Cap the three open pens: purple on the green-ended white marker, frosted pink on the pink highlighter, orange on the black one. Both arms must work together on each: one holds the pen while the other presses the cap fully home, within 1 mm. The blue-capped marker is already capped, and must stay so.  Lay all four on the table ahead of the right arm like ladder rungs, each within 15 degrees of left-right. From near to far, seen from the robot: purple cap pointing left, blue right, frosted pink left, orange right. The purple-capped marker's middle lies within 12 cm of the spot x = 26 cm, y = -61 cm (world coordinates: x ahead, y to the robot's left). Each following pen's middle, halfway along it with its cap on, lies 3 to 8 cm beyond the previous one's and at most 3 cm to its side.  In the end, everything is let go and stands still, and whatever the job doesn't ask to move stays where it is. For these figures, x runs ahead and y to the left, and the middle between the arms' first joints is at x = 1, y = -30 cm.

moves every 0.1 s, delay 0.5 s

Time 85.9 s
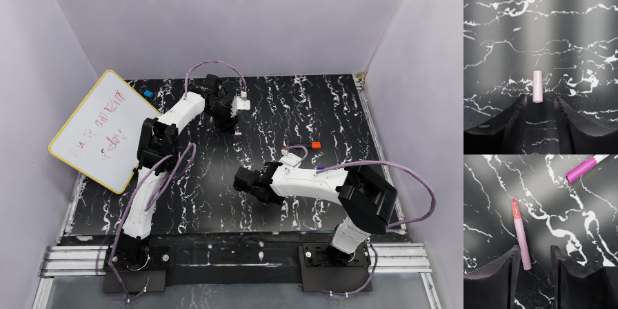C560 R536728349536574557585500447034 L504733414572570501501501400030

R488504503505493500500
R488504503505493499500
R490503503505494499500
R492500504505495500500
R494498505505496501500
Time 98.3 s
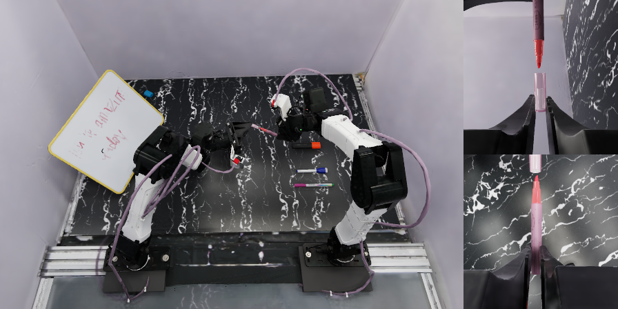C560 R540715396436569535548499588010 L519718406597500526500600500011

R497499498 L501500500
R497497500
R497497500
R498497500
R499497501
R499498500
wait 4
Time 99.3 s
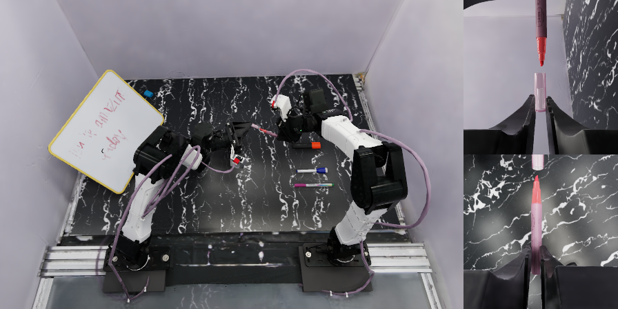C560 R540716395436569535548499588010 L519718406597500526500600500011

hold
L502500498500501500490
L505500496
L505501496
L503501497
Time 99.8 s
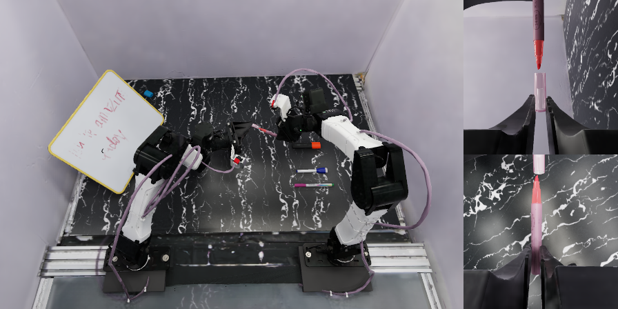C560 R540715395436568535548499588010 L519717406597500526500600500011

L502500497
L502500497
L504500496
L505501495
L505500495
L505501496
L503501497
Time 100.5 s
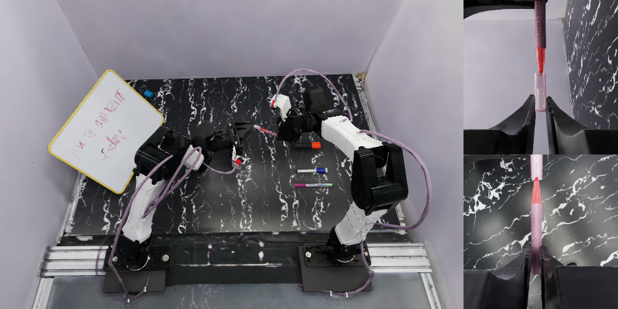C560 R540715395437569536548499588010 L520717405597500525500600501011

L501500497
hold
hold
hold
hold
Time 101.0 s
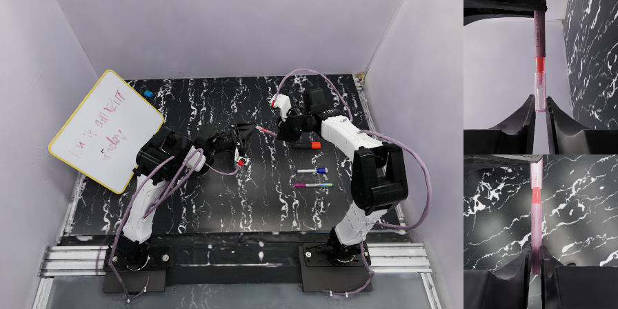C560 R540715395437569536548499588010 L522717404597500525500600500011

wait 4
L501501498
L503501497
R498499501500499501492 L507500494
R497497502 L510501491499501500490
R496496503501498501492 L512500489
R496495503 L510500490499503500490
R494494504502498502492 L510500490500503500490
R493493505503498502492 L512499488500505500490
R492491506503497503492 L514499486500505500490
R490490507504497503492 L515499484500506500490
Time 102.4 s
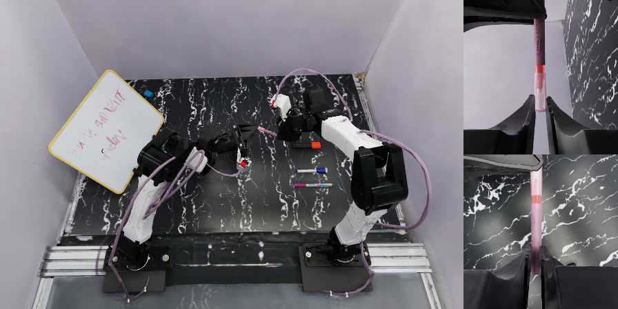C560 R540715395437569536548499588010 L524717403597500526500600500011

R490490507504497503492 L516499484500506500490
R490490507504497503492 L515499484500507500490
R490490507504497503492 L515499484500507500490
R490490506504497503492 L515499484500507500490
R490490507504497503492 L515499484500507500490
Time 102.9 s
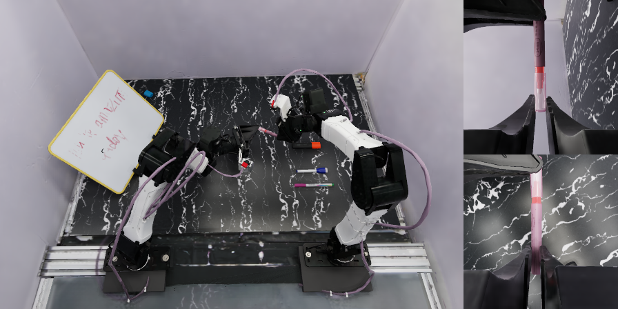C560 R540715395437569536549499587010 L525718402596500527500600500011

R490490507504497503492 L515499484500507500490
R490490506504497503492 L514498484500507500490
R490490506504497503492 L513498485500507500490
R490490507504497504492 L512498486500507500490
R490490507504497504492 L512498486501507500490
R490490507504497504492 L512498486501507500490
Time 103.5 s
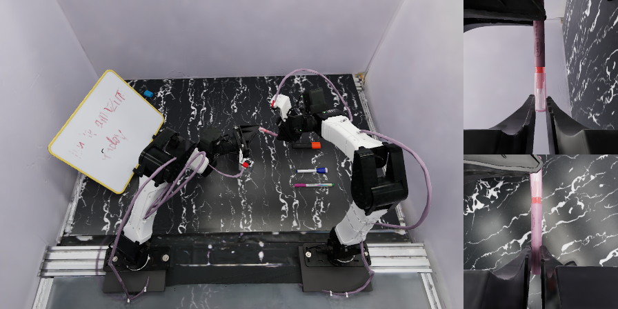C560 R540716395438569536549499587010 L525718403596500528500600500011

R490489507504497504492 L512498486501506500490
R490490507504496504492 L511498487501506500490
R490490507504496504492 L511498487501506500490
R489490507505497504492 L511498487501506500490
R489490507505497504492 L511498487501506500490
R489490508505497504492 L511498487501506500490
R489490508505496504492 L510498488501506500490
R489490508505496504492 L510498487501506500490
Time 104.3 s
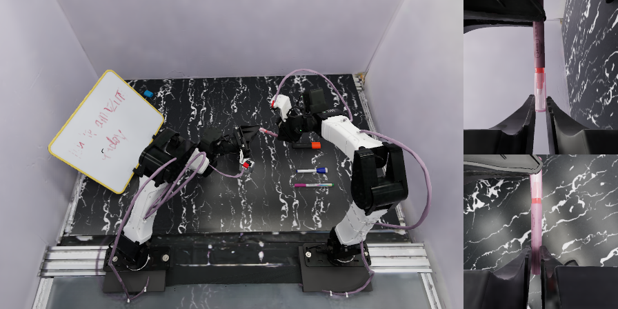C560 R541716395438570536549499587010 L525718402596501528499600499011

R489490508505496504492 L510498487501506500490
R489490508505497504492 L510498487501506500490
R489490508505497504492 L510498488501506500490
R489490508505497504492 L510498488501506500490
R493493505503498503492 L508499491500504500490
R496495503502499501492 L506499493500503500490
R498497501501500501492 L504500495500502500490
R498498501 L504500496
R498497501 L501500497
R498498501 L499500499
R498497501 L497500500500501500490
R498497501 L495500501
R498498501 L493500502
R498498501 L493500502
R498498501 L494500501
R498498501 L494500501
R498498501 L494500501
R498498501 L494500502
R498498501 L494500501
R498498501 L494500501
L495500501
L497501500
L498502500
R503500500 L499503500
R503501500 L499503500
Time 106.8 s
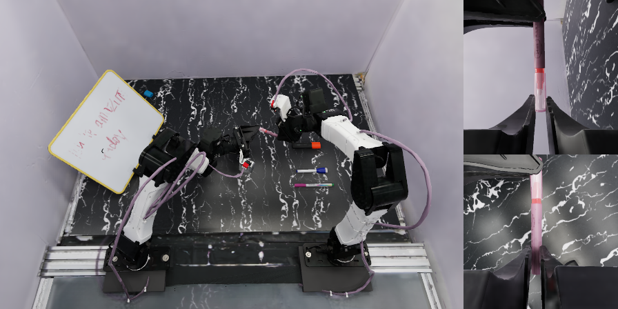C560 R540715395438570536549499587010 L525718402596500527500600500011

R503500500 L499503500
R503500500 L500503500
R503501500 L500503500
R503501500 L500503500
R503501500 L500503500
R503501500 L500503501
R501499502 L504503497499501501490
R499497503501499500492 L507503494499502501490
R498496503 L509502492
R498496504 L510502491499503500490
R497495505502499500492 L512503490499503500490
R496493505503499500492 L514502488499504501490
R494492506504498501492 L516502486499505500490
R494491507504498501492 L518502484499505500490
R493491508504498501492 L517502485499505500490
R494491508505498501492 L514502487499504500490
R494491508505498501492 L514502487499504500490
R494491508505498501492 L514502487499504500490
R494491508505498501492 L514502487499504500490
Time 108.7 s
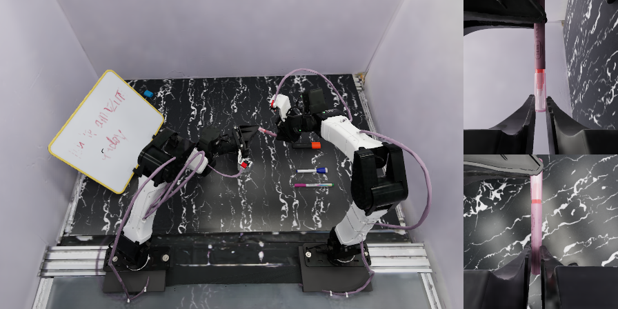C560 R539715395437569535548500587010 L525717402597500526500600500011

R494491508505498501492 L514502487499504500490
R494491508505498501492 L513502488500504500490
R494491508504498501492 L512502488500505500490
R493491508504498502492 L512502488500505500490
R493491507504498502492 L512502488500505500490
R493491507504498502492 L512502488500505500490
R493491507504498502492 L512501488500505500490
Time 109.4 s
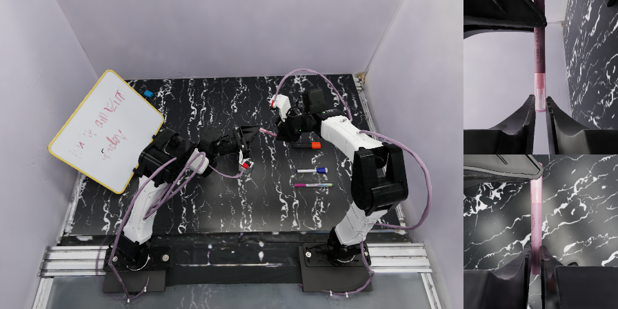C560 R540715395437569535548499587010 L525717401596500526500600500011

R493491507504498502492 L512501488500506500490
R493491507504498502492 L512501488500506500490
R493491507504498502492 L512501488500506500490
R493491507504498502492 L512502488500506500490
R493491507504498502492 L512501488500506500490
R497495504502499501492 L506501494500503500490
R500499500500500500492 L500500500500500500490
L500500499500500500519
L501500499500500500519
L501501499500501500517
R504503495497501499492 L492500510500496500500
R508509492494502497492 L481500524500490500500
R508511491493502497492 L476500531500487500500
R507511490493502497492 L478500529500488500500
R509510490494502497492 L473500514500490500500
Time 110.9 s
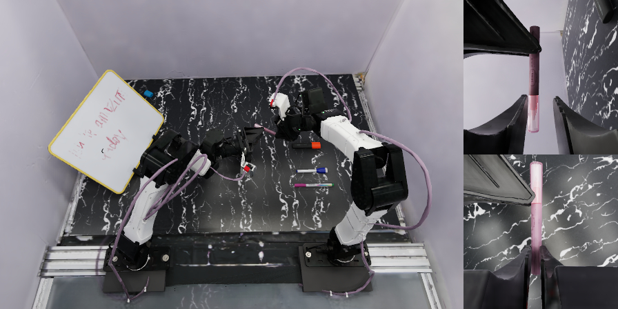C560 R537713397435565538547495588010 L532718394599500516500600499029

R510508490495502498492 L469500497500493500500
R523510486495498498492 L473498496500494500500
R536510485497495499492 L485488498503497498500
R543511483498493499492 L498481502506499496500
R544515481497488499492 L502483501505500496500
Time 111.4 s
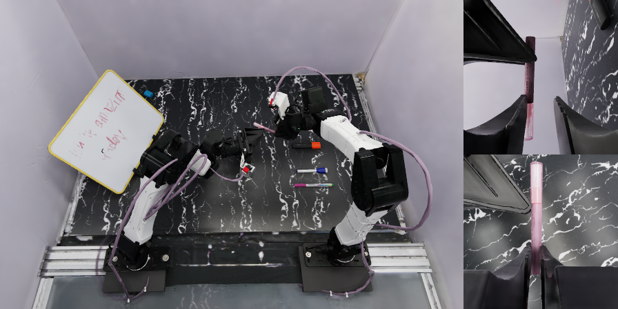C560 R538713396435566537547496588010 L528718397598500519500600499029

R540519477496483499492 L502487500504500497500
R535520478496481500492 L502488500504500498500
R535522482496480501492 L502490500503500498500
R535525484495478501492 L502491500503500498500
R528523484495480502492 L502494500
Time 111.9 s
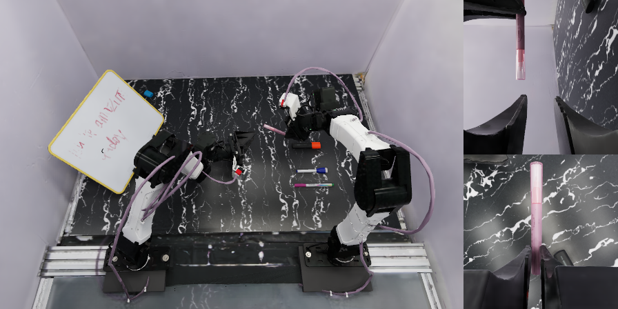C560 R549713395436568536546496589010 L521721396597503524498600496029

R528525483495479502492 L502497500
R528526481495478503492
R523523482495481503492
R521529482495483503492
R514531480494485503492
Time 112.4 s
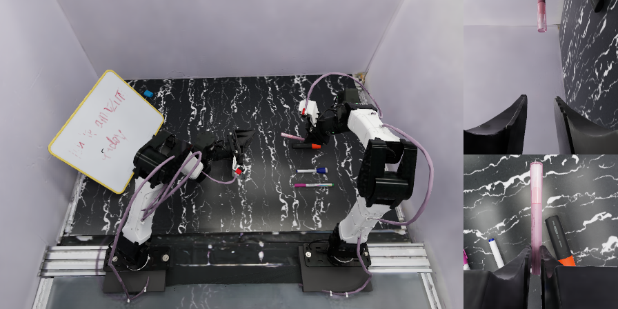C560 R565718392433570524529495595010 L521718396597501524500600498029

R511531483494487503492
R511530485494490503492
R508527486494494502492
R505523486494496501492
R502521487494498501492
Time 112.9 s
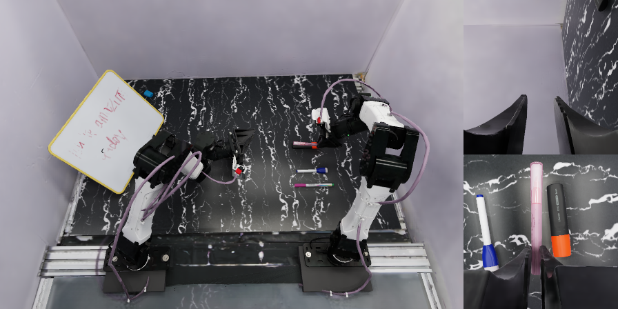C560 R576725392431571510509495599010 L521717396597500525500600499029

R501522487493499501492
R501524487493499501492
R500525486492500501492
R500526485492500501492
R500525484492500501492
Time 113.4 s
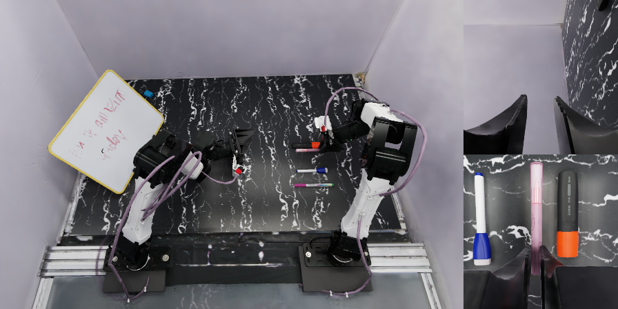C560 R579732391429570504499494600010 L521717396597500525500600499029

R500523483492500501492
R499520483491500501492
R499518483491500501492
R500517483491500501492
R499517483491500501492
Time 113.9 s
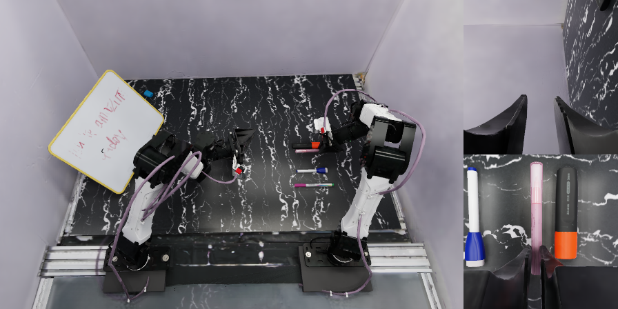C560 R580735392429570504498493600010 L521717396597500525500600500029

R499515484492500501492
R500509487494500501492
R500502493
R501500496
R500500497
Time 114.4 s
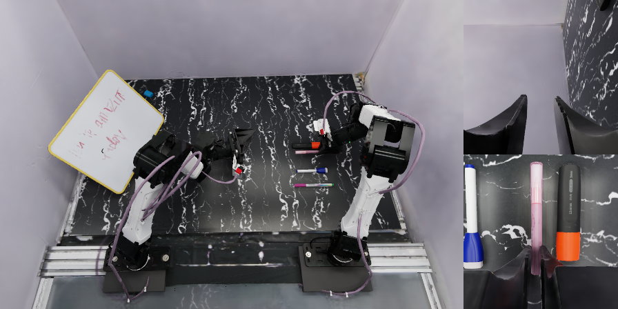C560 R580737391429570503498494600010 L521717396597500525500600500029

R500500497
hold
hold
hold
hold
